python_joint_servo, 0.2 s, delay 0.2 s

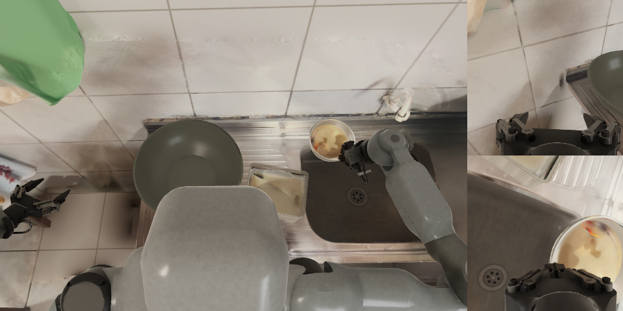R joints 65 -4 -102 105 -6 4 -70, 432 -449 235, 28 6 -96, 90 33 29, 2. L joints 134 -48 -112 -124 -51 35 49, 298 446 372, 75 -30 -59, -39 -92 -2, 89. Camera -14 -49 1293, 40 -2 -92, -2 -100 2
right.servo_j([1.138, -0.065, -1.777, 1.836, -0.104, 0.074, -1.219])
right.gripper.move(0.002)
left.servo_j([2.339, -0.841, -1.958, -2.156, -0.886, 0.604, 0.849])
left.gripper.move(0.089)

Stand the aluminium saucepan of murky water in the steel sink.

right.servo_j([1.225, -0.461, -1.941, 1.834, -0.347, -0.091, -1.171])
right.gripper.move(0.000)
